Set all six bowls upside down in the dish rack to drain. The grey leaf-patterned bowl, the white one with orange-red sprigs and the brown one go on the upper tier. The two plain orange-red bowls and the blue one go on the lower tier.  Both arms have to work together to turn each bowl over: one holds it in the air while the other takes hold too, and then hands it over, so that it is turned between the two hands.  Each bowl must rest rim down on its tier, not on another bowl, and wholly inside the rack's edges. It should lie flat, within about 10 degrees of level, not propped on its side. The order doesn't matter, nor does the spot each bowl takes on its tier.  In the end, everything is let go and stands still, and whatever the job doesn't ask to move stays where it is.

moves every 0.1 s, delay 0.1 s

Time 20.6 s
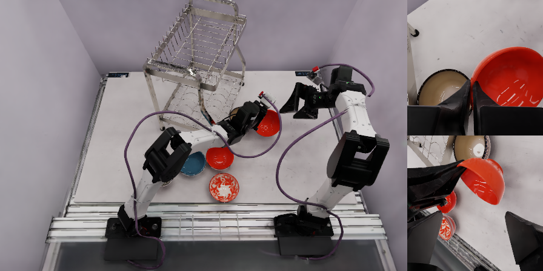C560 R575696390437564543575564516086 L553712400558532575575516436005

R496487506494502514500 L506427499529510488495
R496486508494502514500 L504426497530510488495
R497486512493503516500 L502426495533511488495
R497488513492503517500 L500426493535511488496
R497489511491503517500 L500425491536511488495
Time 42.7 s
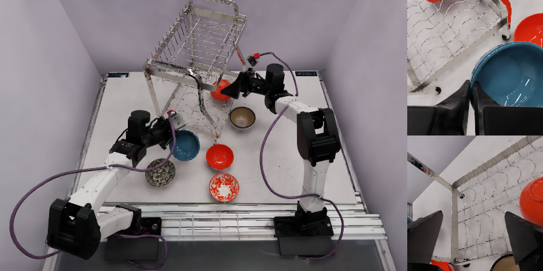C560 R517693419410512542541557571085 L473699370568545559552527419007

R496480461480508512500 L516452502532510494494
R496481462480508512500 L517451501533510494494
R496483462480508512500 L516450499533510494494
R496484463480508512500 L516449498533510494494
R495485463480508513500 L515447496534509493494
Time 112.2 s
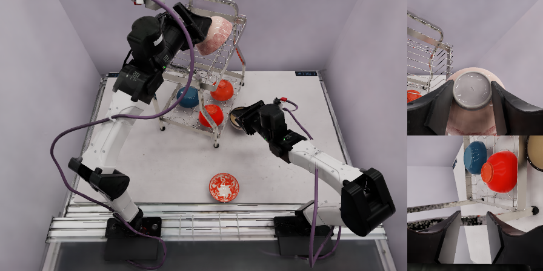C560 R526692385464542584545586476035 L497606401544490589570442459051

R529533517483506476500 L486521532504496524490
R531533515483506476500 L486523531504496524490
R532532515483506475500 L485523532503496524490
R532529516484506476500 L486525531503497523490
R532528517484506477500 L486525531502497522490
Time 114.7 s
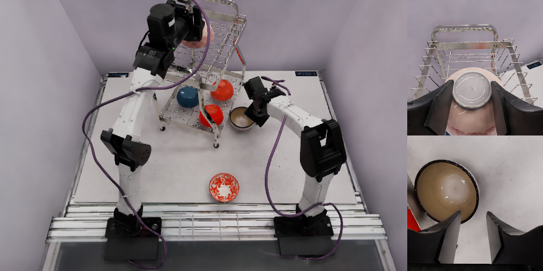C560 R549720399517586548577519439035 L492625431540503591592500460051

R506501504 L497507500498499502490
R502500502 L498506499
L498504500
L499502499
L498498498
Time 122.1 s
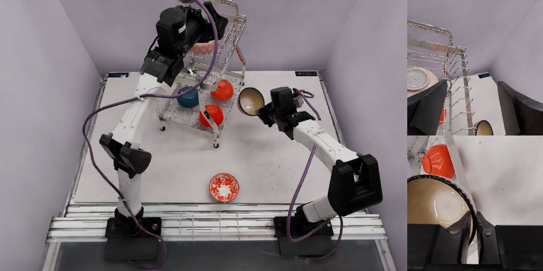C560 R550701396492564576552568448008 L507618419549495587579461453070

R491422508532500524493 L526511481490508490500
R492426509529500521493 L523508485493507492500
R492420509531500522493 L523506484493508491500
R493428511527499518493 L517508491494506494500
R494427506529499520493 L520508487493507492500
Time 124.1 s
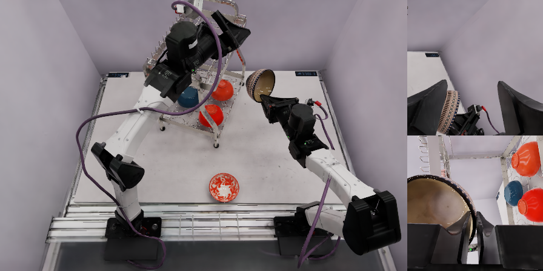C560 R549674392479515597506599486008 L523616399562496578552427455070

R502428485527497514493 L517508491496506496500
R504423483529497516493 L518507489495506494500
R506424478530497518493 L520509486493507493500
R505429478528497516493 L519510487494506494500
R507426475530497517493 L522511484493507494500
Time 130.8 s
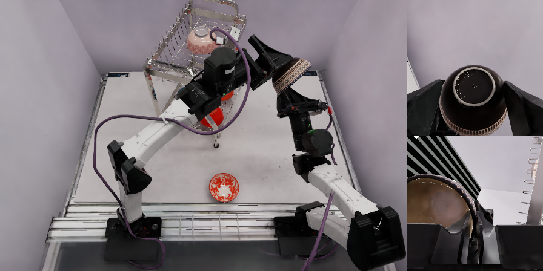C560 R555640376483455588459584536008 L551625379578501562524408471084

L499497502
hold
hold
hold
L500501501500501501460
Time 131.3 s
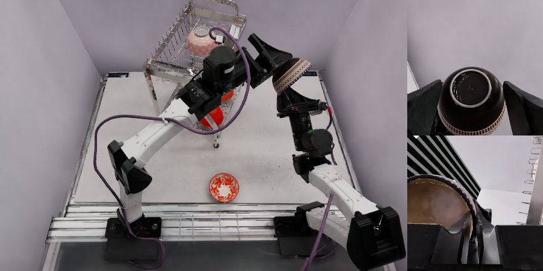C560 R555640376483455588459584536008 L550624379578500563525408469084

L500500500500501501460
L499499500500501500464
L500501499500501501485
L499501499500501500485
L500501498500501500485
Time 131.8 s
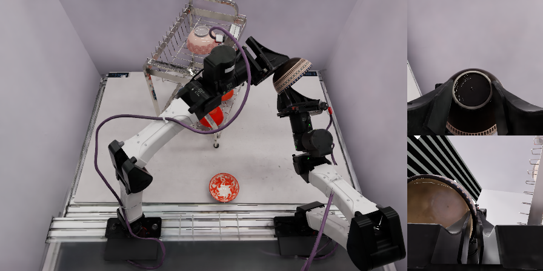C560 R555640376484454587459584536008 L550624380577500564525408469053

hold
L500501498
hold
hold
L500501498
L500501498
L500501498
L500501498
L500501498
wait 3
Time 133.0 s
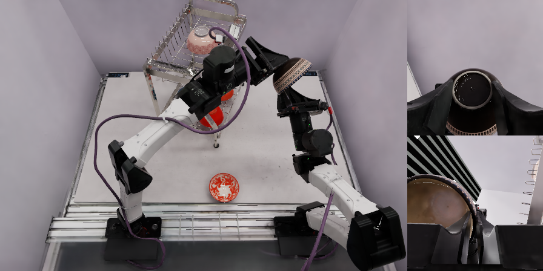C560 R555640376484454587460584536008 L550624380577499563524408469053

R500501501500500500529
R500501500500500500529
R500501501500500500526
R499505503 L497490502501498498490
R499505503 L497488503501497497490
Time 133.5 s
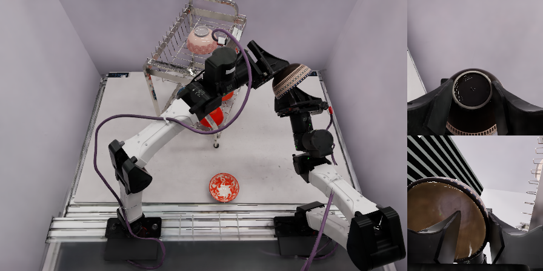C560 R555639376484453587459583538036 L551627379579503561527409470053

R499505503 L497488503501497497490
R500505503 L497488503501497497490
R500507499498499499500 L496488502501498497490
R500509496498497499500 L496488502501499497490
R504514491498497499500 L495485503
R508521488497497498500 L493484504502500498490
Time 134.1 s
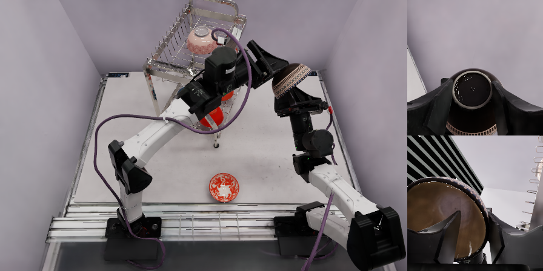C560 R555638375482452586458583537036 L551627378579504561527409470053

R509538490492500492500 L489485508505499501490
R506552495488502486500 L486490515507497504490
R500549502487502487500 L488496515506497504490
R490555504484500483500 L485497517508496506490
R482558504483499480500 L483495517510495507490
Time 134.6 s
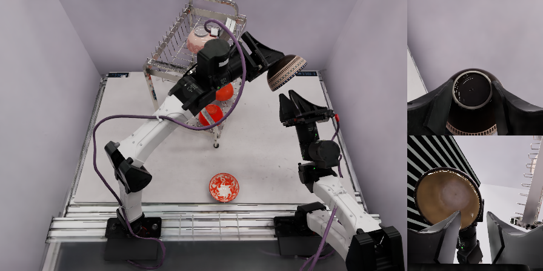C560 R558642369480453586463585538036 L546621381577502564530411467053

R476566502481498476500 L477490518513494509490
R471571501479497473500 L473485519515494509490
R470571498479496472500 L471484518516493509490
R472572498479496471500 L471484517516493510490
R474574496479496470500 L470484515516493510490
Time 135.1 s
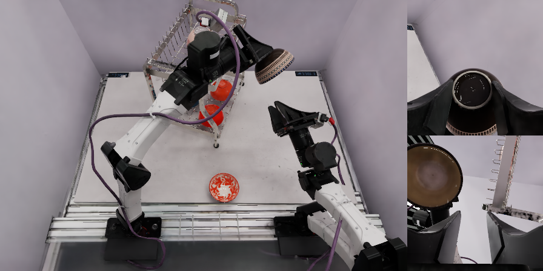C560 R550654366468469589482595527036 L539620387573503569542419458053

R475575495479496469500 L468479513516494510490
R477573492480496468500 L466476512517494510490
R480569490482496468500 L464475511517493510490
R484565488483496468500 L465475511517493510490
R487560487485496469500 L465477510517493511490
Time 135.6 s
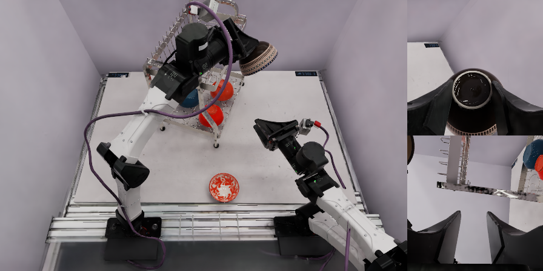C560 R539672362454496588510599510036 L529618393567502574556433451053

R490557484485495469500 L464475509517493511490
R493556483486495469500 L463474510518493511490
R496556481486495468500 L464476510517493511490
R498557480486495468500 L464477510517494511490
R500558479485494467500 L464478509516494512490
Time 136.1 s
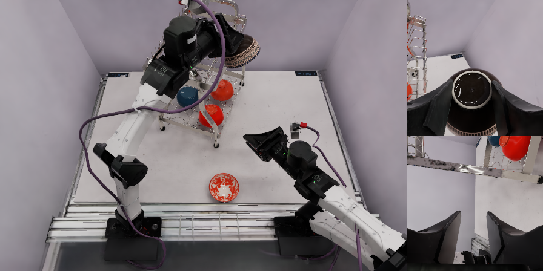C560 R532685355447521582538593501036 L519616400561502580570451448053

R503558478485494467500 L464479509516494512490
R506556477486494467500 L465480508516494513490
R508554475487494467500 L466482509515494513490
R509550474488493468500 L467485509514494513490
R509547475488493470500 L468487509513494513490
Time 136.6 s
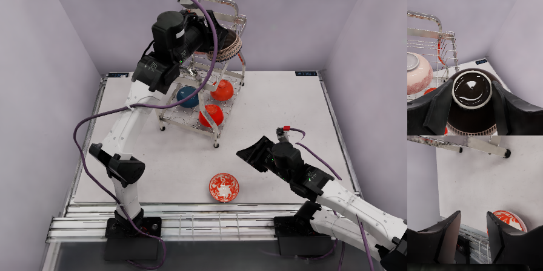C560 R528699346448547571564577496036 L508616406554502584580470449053

R511545475489493470500 L469490509511494513490
R512543475490493471500 L470492509510494513490
R514534481492495476500 L477492505508496509490
R516530483493496478500 L479493504507496509490
R517526486495497480500 L482494503507497508490
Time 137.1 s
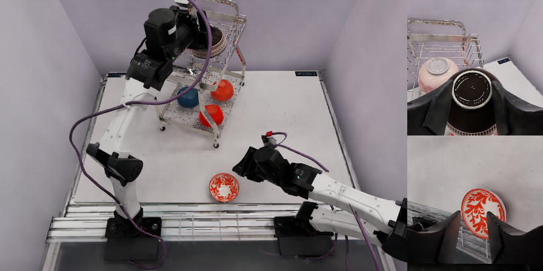C560 R526710338455566559581558497036 L499618411548504587587486452053

R516525485495497480500 L482496502506497508490
R516525486495496481500 L483496502506497507490
R517522488496497482500 L484497502505497506490
R517519490497498484500 L486497502504498505490
R516518490497498485500 L488496501504498504490
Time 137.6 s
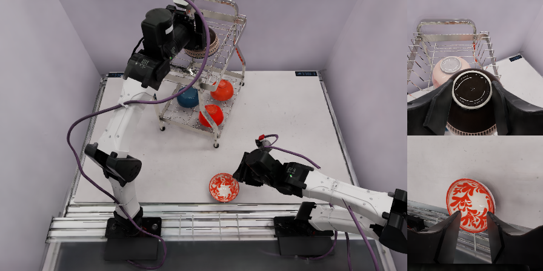C560 R527715334461575553588547499036 L495619413546505589589495455053

R515517491497498485500 L488497501504498504490
R516516491498498485500 L488498501503498505490
R516514493498498487500 L490498501503499504490
R517513495499499489500 L490495500503499502490
R517510497499500490500 L492494499504499501490
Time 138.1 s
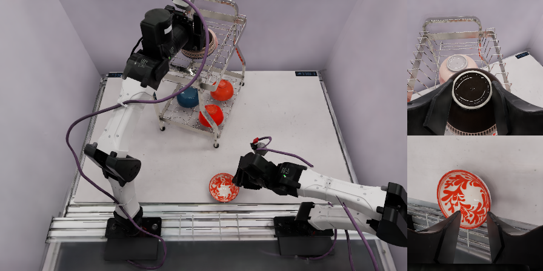C560 R526718331465579550592540501036 L493620414544507590590499456053

R516510497499500490500 L494493498503500501490
R516510497499500490500 L495493498503500500490
R516510498500501491500 L495491498504500500490
R514509498500501492500 L495491498504500500490
R511506499500501494500 L496491498504500499490
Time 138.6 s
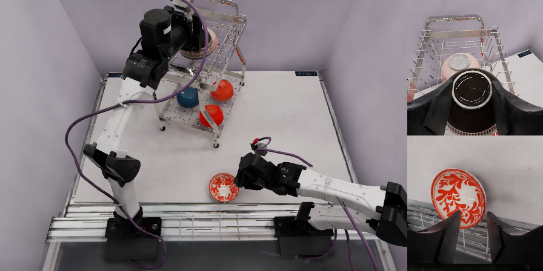C560 R528719331468581550593536501036 L492621414543508590590501457053

R508505499500500496500 L498491500503500499490
R504503499 L501494501
R501502499 L502498502
L502499502
L502500502
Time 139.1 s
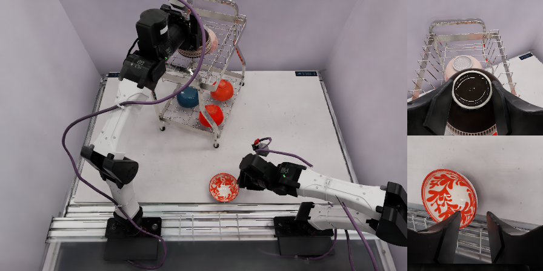C560 R531720331472582550595532501036 L491619413543505590590501457053

L502500502
L502500501
L502500501
L502501501
L502502502
L502504502
L502504502
L502505502
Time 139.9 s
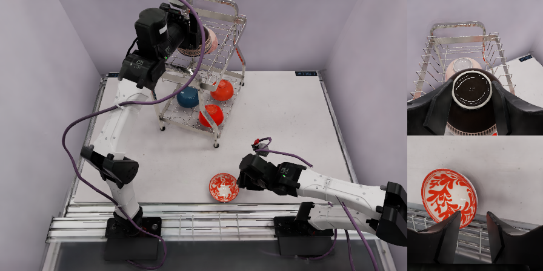C560 R531720330472582550595532501036 L491617413543504590590501457053

L502504501
L501503501
L501502500
hold
hold
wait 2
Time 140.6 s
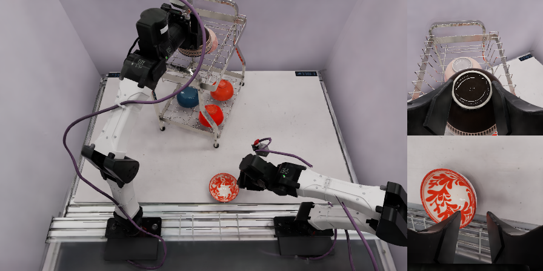C560 R531721330472582550595532501036 L491618414543504590590501457053

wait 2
R499500500 L498506499498499500490
R498500501 L497511500496499500490
R498500501500500501500 L494515502496497500490
R497501502 L492519505496496500490
R497502502 L488528508496495500490
R497504501 L482527509498493499490
R498506500 L479526505498493500490
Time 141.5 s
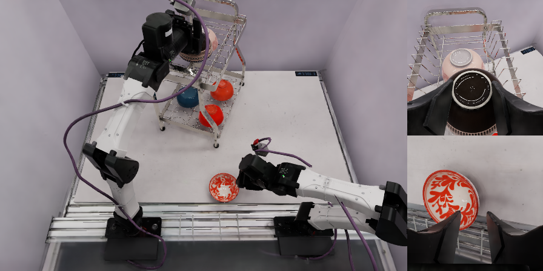C560 R530721331471581550594533501036 L491628416542512590590501457053

R498506500 L478521500499494500490
R498505501 L485505502502495498490
R496503502 L491494507504496497490
R496504502 L498486514505497497490
R496505501 L501488521505497497490
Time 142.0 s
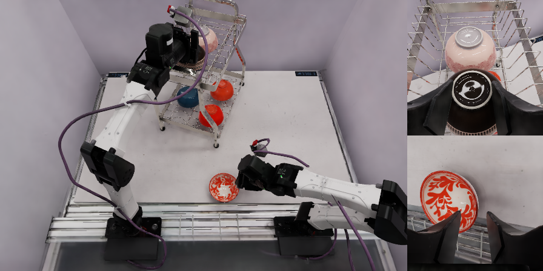C560 R529723331471582550595533501036 L488638419539517591592501460053

R497505501 L504491527505497497490
R497505501500500501500 L504499529503497498490
R497506501 L504501529502497498490
R497507501 L504500529502497498490
R495506501 L503499527502497498490
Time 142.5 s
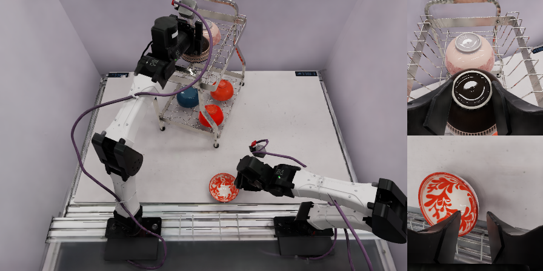C560 R529725331471581550594533501036 L492637428539512591592501461053

R493505502500501502500 L502500525501497499490
R493507502 L500503521500497499490
R495509501 L498504517499497500490
R496510500 L496501513501498499490
R496509500500500500500 L495494511503498498490
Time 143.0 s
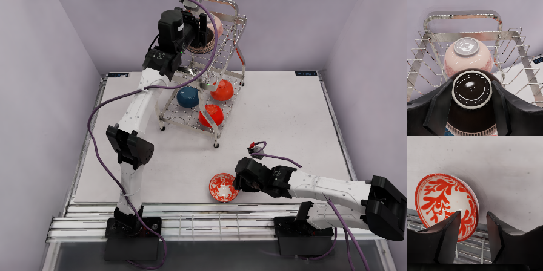C560 R527728331471582550594533501036 L495635437539508592592501461053

R495508501 L490499507502498499490
R495508502 L486500505502498499490
R496507502 L484503504
R498506502 L485505502
R498505502 L485499497
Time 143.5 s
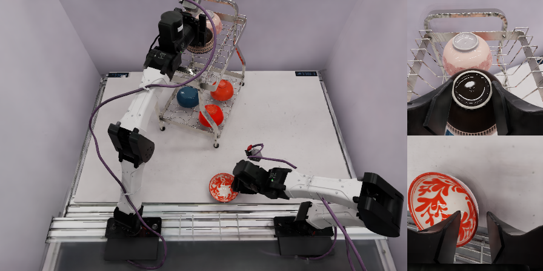C560 R526732331471582549594533502036 L494640440538509592592501462053

R499504501500501500500 L488491494503498498490
R499505501 L487492494502498499490
R500505501 L487495494
R500504501 L488495494
R500502501 L489495494
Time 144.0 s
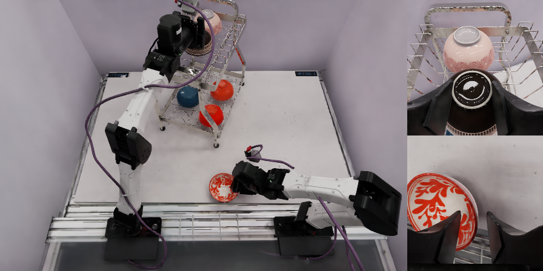C560 R526734331471582549594533502036 L493641440538508592592501462053

L490496495
L490495494
L491496494
L491496494
L492496495
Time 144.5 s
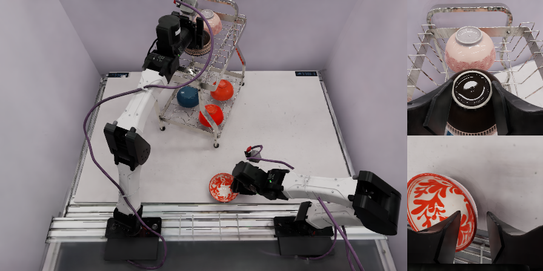C560 R526734331471582549594533501036 L492641440538507592592501462053

L494496496
L497495497
L499496497
L500496498
L500497498
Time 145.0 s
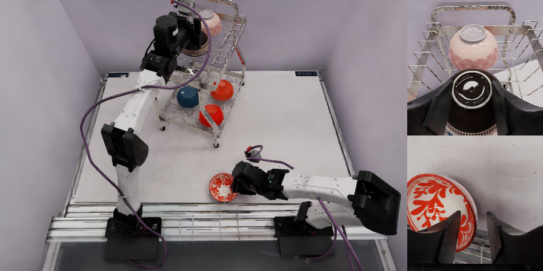C560 R526734331471582549594533501036 L490641439537508593593501463053

L500498499
hold
hold
hold
hold
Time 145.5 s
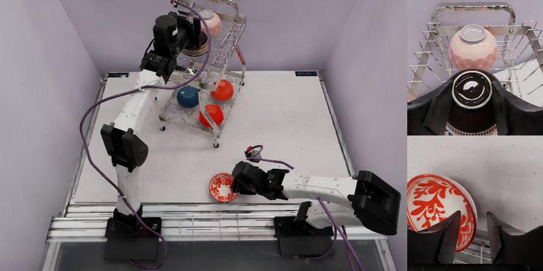C560 R526734331471582549594533501036 L490640439537508593593501463053

L501498500
L501498500
R500499500500500499464 L501498500500500500521
R500499500500500499464 L501498500500500500521
R500499500500500499477 L501498500500500500519
R500499500500500500494 L501503501
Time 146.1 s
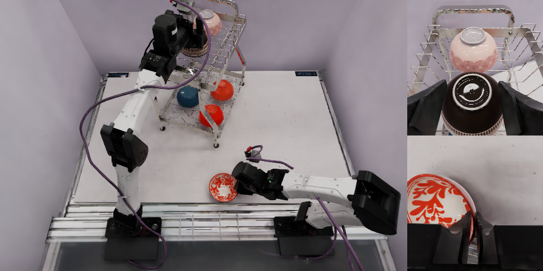C560 R526734331471582549595532501007 L489638439537506593593501463072

R500499500500500500494 L501511502497500501500
R500499500500500500494 L501515504496500501500
L502516504496500501500
R504496498499500498494 L501517502495500502500
R508494496498500496494 L501518501493500503500
R503481498499501499494 L500511500494500502500
